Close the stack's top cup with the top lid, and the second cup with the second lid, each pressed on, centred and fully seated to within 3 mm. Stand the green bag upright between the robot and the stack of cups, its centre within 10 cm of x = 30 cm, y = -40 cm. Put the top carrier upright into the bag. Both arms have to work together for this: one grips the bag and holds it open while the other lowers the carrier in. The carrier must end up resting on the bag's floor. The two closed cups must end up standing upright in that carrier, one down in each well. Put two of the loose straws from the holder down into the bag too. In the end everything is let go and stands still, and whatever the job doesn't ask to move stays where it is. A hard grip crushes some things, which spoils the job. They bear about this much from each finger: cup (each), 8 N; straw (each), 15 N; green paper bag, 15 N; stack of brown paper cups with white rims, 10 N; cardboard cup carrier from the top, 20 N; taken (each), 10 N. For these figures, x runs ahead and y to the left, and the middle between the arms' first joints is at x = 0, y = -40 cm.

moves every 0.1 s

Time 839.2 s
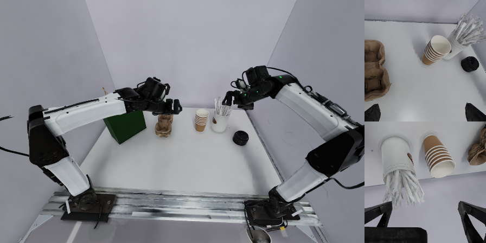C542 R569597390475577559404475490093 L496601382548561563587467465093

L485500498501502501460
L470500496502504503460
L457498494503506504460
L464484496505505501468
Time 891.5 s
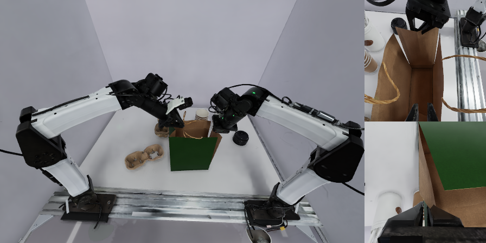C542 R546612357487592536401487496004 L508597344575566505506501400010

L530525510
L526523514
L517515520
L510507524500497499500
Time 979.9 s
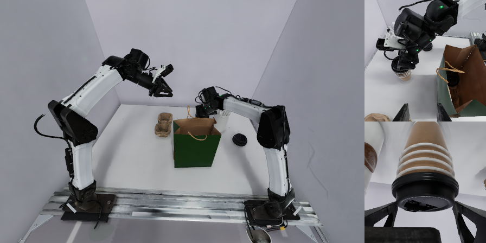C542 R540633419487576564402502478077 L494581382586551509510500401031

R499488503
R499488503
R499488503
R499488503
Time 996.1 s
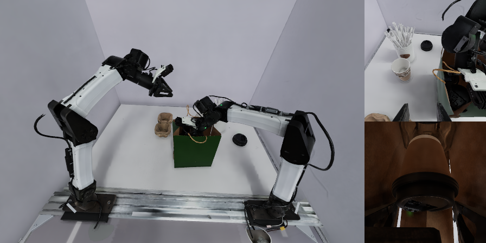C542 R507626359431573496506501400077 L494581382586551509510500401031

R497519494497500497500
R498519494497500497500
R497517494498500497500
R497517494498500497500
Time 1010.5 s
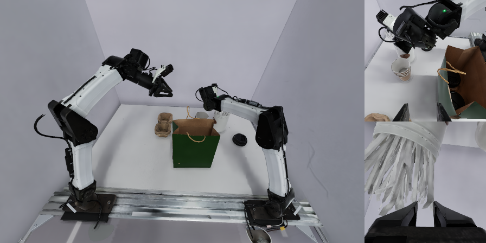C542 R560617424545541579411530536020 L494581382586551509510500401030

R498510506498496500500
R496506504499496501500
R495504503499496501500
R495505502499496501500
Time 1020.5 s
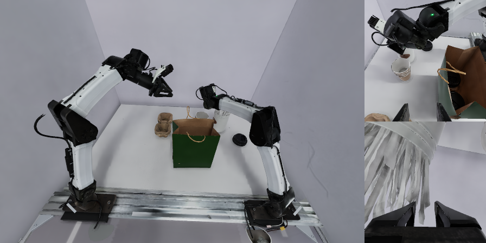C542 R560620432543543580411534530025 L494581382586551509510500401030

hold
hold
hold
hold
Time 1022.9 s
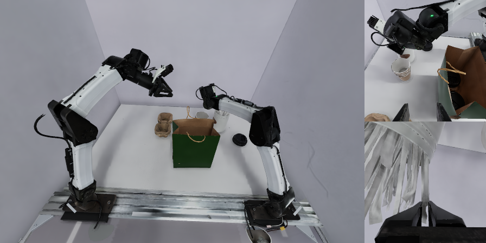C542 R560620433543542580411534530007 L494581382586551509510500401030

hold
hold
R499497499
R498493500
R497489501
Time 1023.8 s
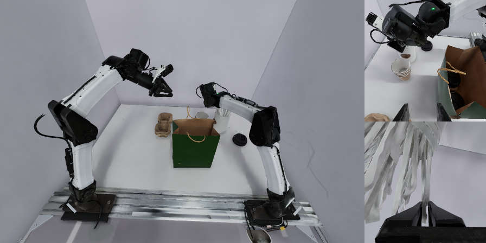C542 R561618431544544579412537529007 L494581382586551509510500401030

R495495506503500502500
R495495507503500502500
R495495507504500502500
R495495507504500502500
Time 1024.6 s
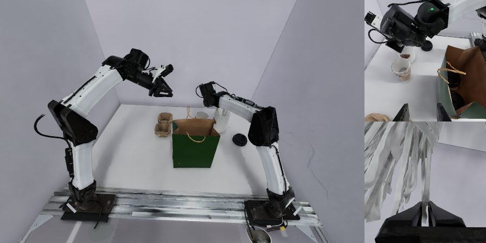C542 R560617433543543579411536529007 L494581382586551509510500401030

R498497502
R499498501
hold
hold
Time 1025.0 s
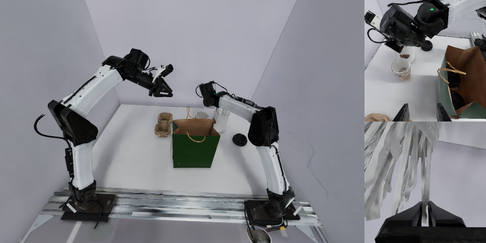C542 R560617433543542580411534530007 L494581382586551509510500401030

hold
hold
L500510512501498497500
L500519523501497494500
L500525532502496492500
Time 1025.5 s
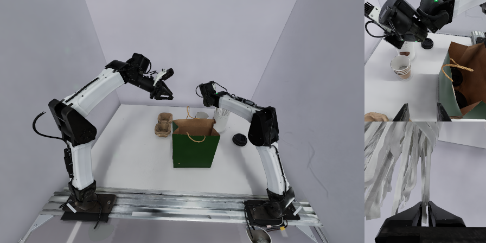C542 R560617433543542580411534530007 L494588385585551509512498401030

L499518538504496489500
L501509539507496486500
L503507537507498485500
L505512537506498485500
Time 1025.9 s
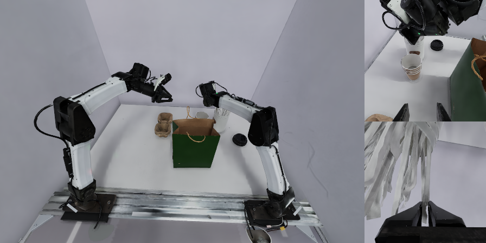C542 R560617433543542580411534530007 L493595396589544515517499401030

L505516538506498486500
L506522539505498487500
L506529540503498488500
L506530539503498488500
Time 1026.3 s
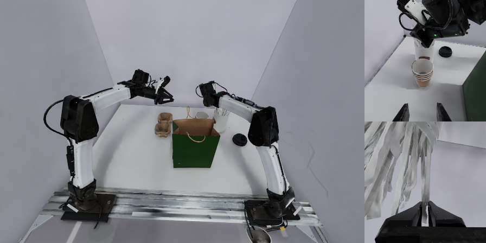C542 R560617433543542580411534530007 L494603406592534519520500402030

L505528537503498488500
L504528536504498488500
L504528536504498488500
L504528535504498488500
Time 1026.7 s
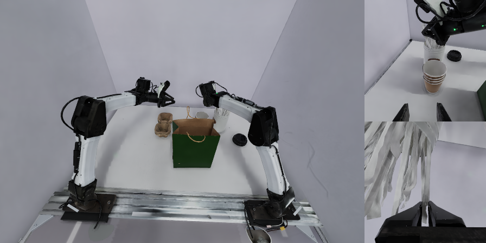C542 R560617433543542580411534530007 L495612416594525522523500403030

L504530534504498488500
L504531533504498489500
L503527530504498489500
L502517523504499492500
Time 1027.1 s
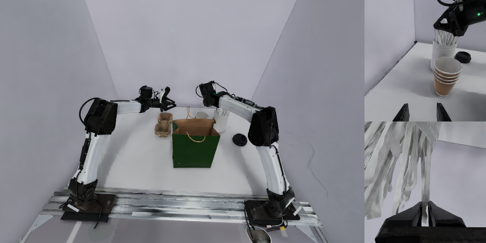C542 R560617433543542580411534530007 L496626425595518525525498403030

L502507521505499492500
L502497520506499492500
L502495519507499492500
L501501517505499494500
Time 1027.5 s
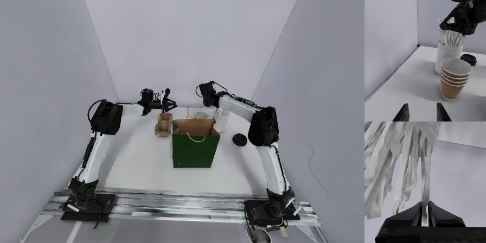C542 R560617433543542580411534530007 L497628429596512526526500403030

L499505515503499495500
L499505513502499496500
L499502512502499496500
L499501512502499496500
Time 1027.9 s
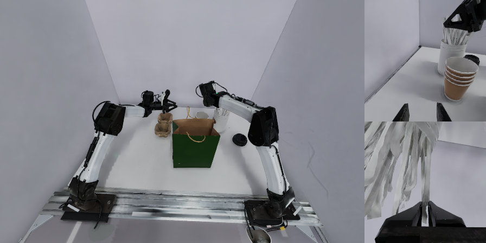C542 R560617433543542580411534530007 L497631432596509526526500404030

L499502512502499496500
L499503511502499496500
L498502508502499497500
L498500506
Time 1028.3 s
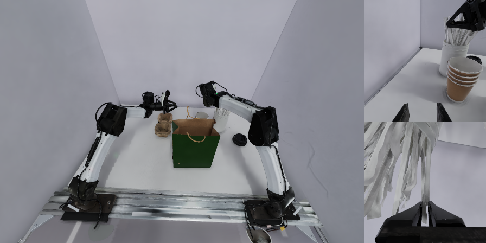C542 R560617433543542580411534530007 L498633434596507527527500404030

L498497505
L498496505
L498497505
L498498505
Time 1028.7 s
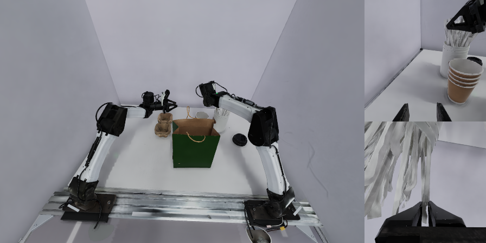C542 R560617433543542580411534530007 L497631435596506527527501404030

L499500503
L499502502
hold
hold
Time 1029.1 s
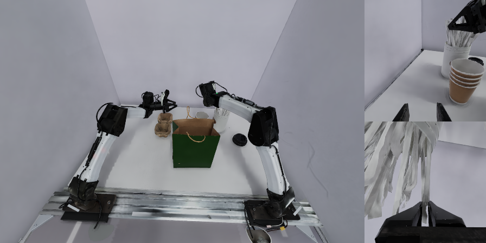C542 R560617433543542580411534530007 L497632435596505527527501404030

hold
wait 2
R495499502501495505500
R491498504501490510500
R490498505502489511500
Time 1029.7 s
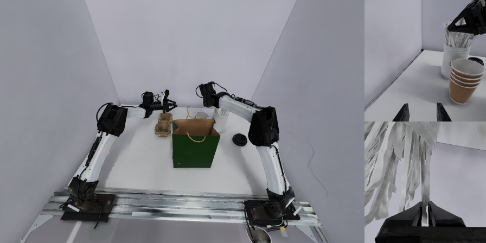C542 R558618433539544581409531526007 L497632435596505527527501404030

R496494503502492509500
R501493501502494507500
R507494499501496504500
R510495498501497503500
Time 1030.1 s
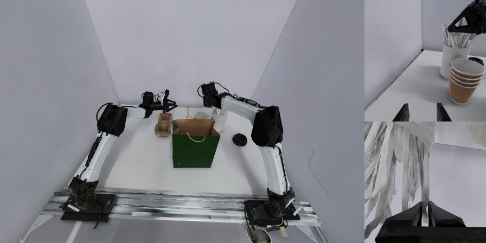C542 R558618433532546583406526522007 L497632435596505527527501404030

R510495497500498503500
R507495498
R505496498
R505496498
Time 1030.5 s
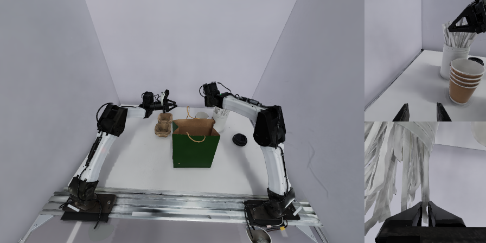C542 R559618433531547583406525521007 L497632435596505527527501404030

R505495498
R505496499
R505495499
R504496499
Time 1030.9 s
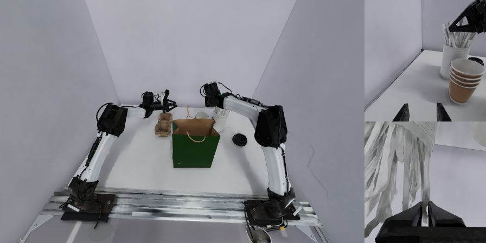C542 R559618433530547583405524521007 L497632435596505527527501404030

R504496500
R503496501
R502496501
R502497501
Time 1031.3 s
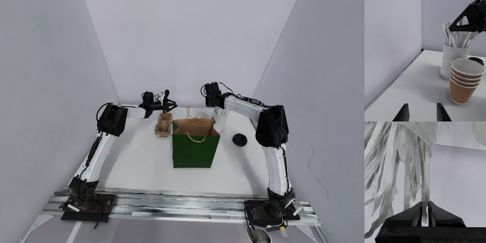C542 R560618433529547583405523520007 L497632435596505527527501404030

R502497501
R501497500
R501497500
R501497500
R501498500
R501498500
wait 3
R500495499499500499500
R500492499498499498500
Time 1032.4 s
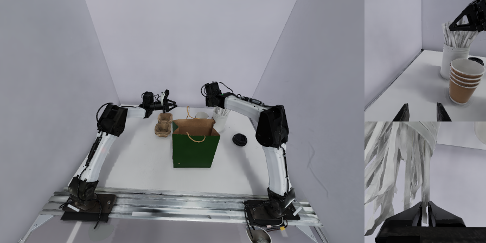C542 R560618433529547583405524520007 L497632435596505527527501404030

R499487499498498498500
R498482500
R498480500
R497481500499498500500
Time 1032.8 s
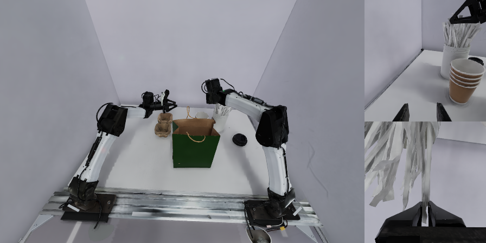C542 R560611433529546584405524519007 L497632435596505527527501404030

R496483502499498500500
R495485503500497501500
R495489503
R495499503
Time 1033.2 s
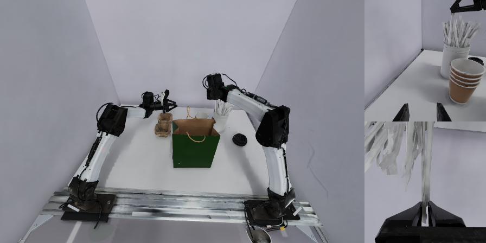C542 R559605433528544585405522520007 L497632435596505527527501404030

R496505502497498500500
R496506502497498500500
R496506502497498500500
R496508502497498500500
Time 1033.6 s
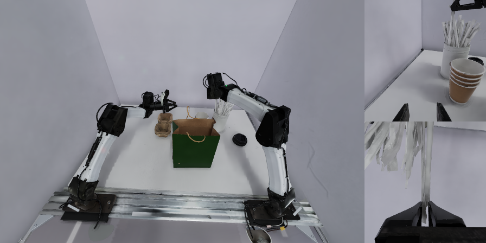C542 R559604433527544586404522519007 L497632435596505527527501404030

R496509502497498499500
R496511502497498499500
R496512502497499499500
R497512502
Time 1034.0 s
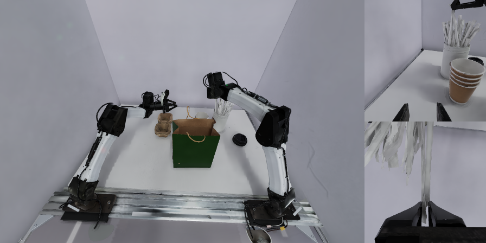C542 R559603434526544586404522518007 L497632435596505527527501404030

R497511502
R498509501
R499503500
hold
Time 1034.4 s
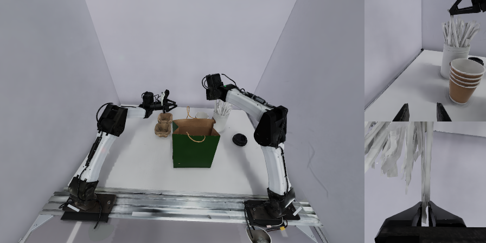C542 R558606434527546585404524517007 L497632435596505527527501404030

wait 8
R499492498501498500500
R497484497501496500500
R496477496502495500500
R496469494503495500500
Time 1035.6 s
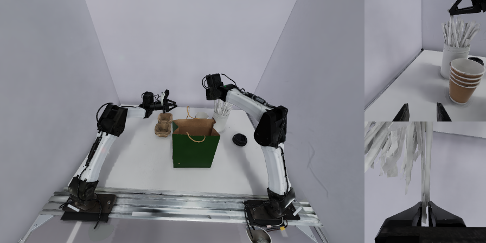C542 R558606434526547585404524516007 L497632435596505527527501404030

R496460493505495501500
R497454492506495501500
R498449489507495501500
R497445487507494501500
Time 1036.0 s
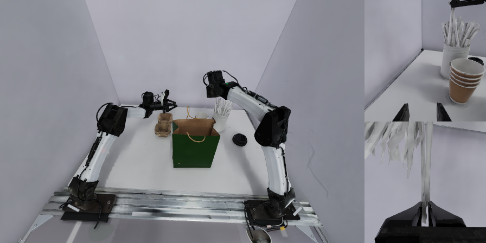C542 R557601434523545586404524513007 L497632435596505527527501404030

R496442485507494502500
R495441483508494502500
R494443481507494501500
R493446479507494500500
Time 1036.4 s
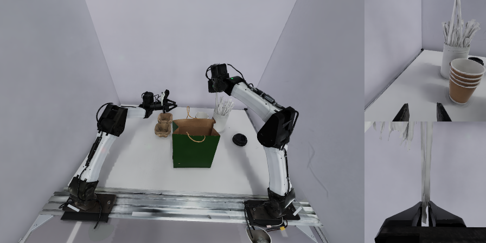C542 R557590432519541589403522511007 L497632435596505527527501404030

R492444480508494501500
R493444480509495502500
R495454483507496502500
R496465486506497502500
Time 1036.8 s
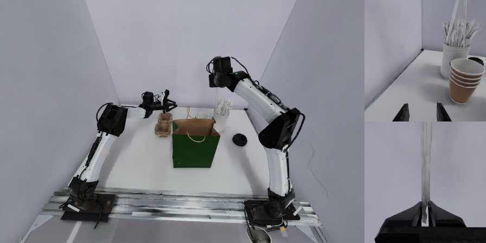C542 R555580429516536592402520509007 L497632435596505527527501404030

R497475489504497501500
R498481490502498500500
R498483491502498500500
R498483491502498500500
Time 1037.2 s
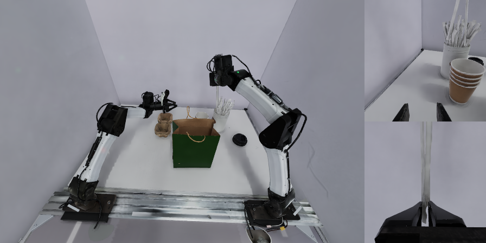C542 R555578428515535592402520509007 L497632435596505527527501404030

R498486493502498500500
R499488494
R500491496
R501495499
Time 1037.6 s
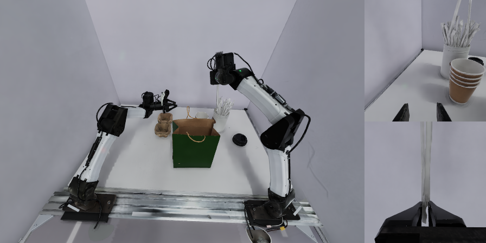C542 R555574426514533593402520508007 L497632435596505527527501404030

hold
R499502501
R499503502
R500503501
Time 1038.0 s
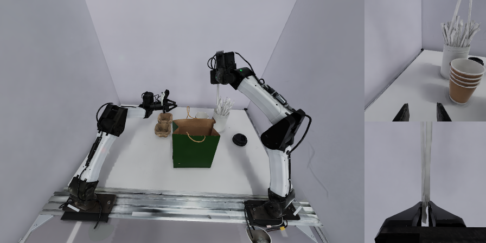C542 R555573426514533593402519508007 L497632435596505527527501404030

R500503502
R499504502
R499504502
R500504502
R499504502
R499505502
R499505502
R499505502
R499504502
R499504502
R499504502
R493502501500500501500 L499489490499501503500
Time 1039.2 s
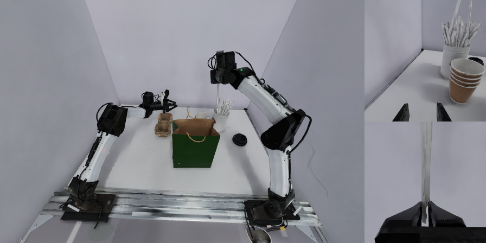C542 R555573426514533594402519508007 L497632435596505527527501404030

R487500500 L497478480498502506500
R482497498500499502500 L496467471498504508500
R487493494500495505500 L494451464500505509500
R497491489500493508500 L495442462502506509500
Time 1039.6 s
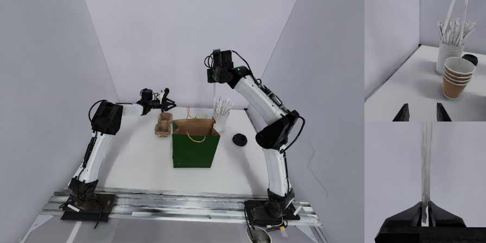C542 R549572426510533594402518504007 L495625430596513526527499404030

R505488487501490511500 L494448459501507509500
R510479483503488514500 L494461457498508510500
R514462483507488518500 L496472455495508511500
R516454483510488520500 L497477453494508512500
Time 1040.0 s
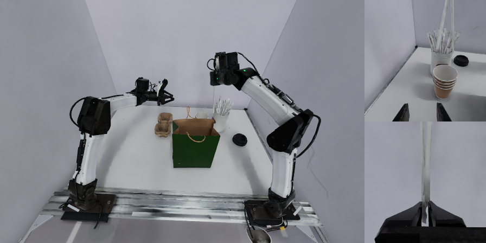C542 R551575423499538593401513494007 L493611423595519524524504403030

R512456482510487520500 L498475451494509512500
R508464480508485518500 L499468449496510511500
R504467480507484517500 L499461449498510510500
R500467474506483515500 L498459448499510510500
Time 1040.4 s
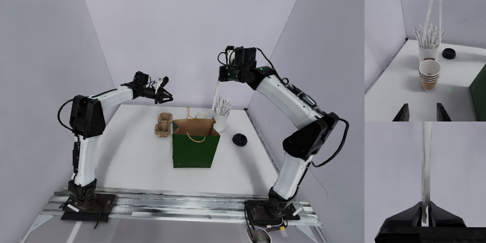C542 R555566418481531593402498481007 L492604411594531516517501401030

R497465468506483513500 L498462446499510510500
R495463462507482512500 L497465446498509510500
R491462457507483509500 L497470445497509511500
R490463455507483507500 L497472445497509511500
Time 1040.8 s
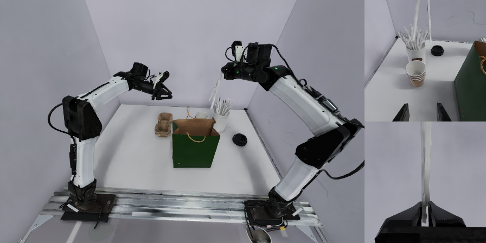C542 R554558409465525590406491466007 L492593399592539509509502400030

R488465454506484504500 L496472445498509511500
R492478466504488502500 L496481455498507509500
R489484464503487500500 L495481454497507509500
R486487461502486499500 L495480453497507509500
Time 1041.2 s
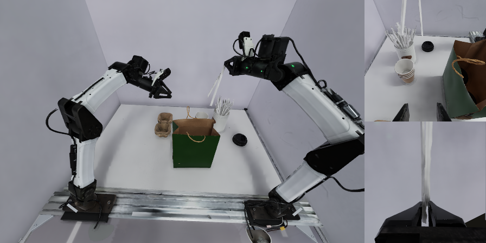C542 R553549400456519588410489457007 L492587390589546504504502400030

R485486455502484498500 L495475449498508510500
R488488462502487498500 L497484458497507508500
R491488458502485499500 L498502472495505507500
R491490456502483499500 L499520487491503507500
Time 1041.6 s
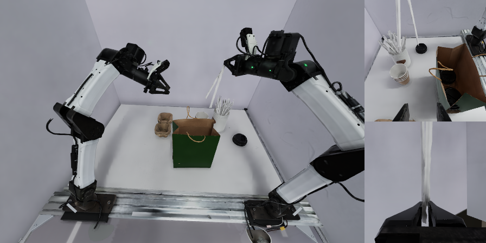C542 R549545390445518581417491445007 L490575378587550501498507400030

R490492455501482499500 L500523495491502506500
R489496449501479500500 L501518497493502504500
R489500446500476500500 L502513497496502502500
R490505456499479499500 L501507497
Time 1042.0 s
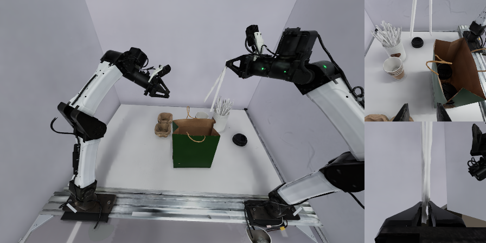C542 R547542377431516571428491432007 L490581378584554498497500400030

R490506455498477500500 L501503497
R490508454498476500500 L501497497
R492511463497480499500 L501495497
R489514463497478498500 L501495497
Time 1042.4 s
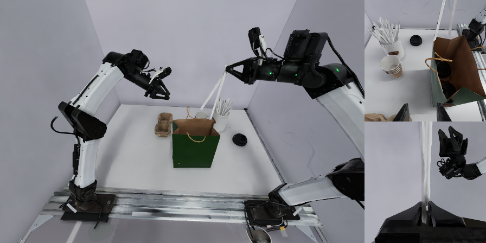C542 R544542367420517557441490420007 L490582378584554497497499400030

R486516465498477498500 L501494497
R478528472496474495500 L500493498
R472537479495473493500 L500492498
R476531486496479494500 L500492498
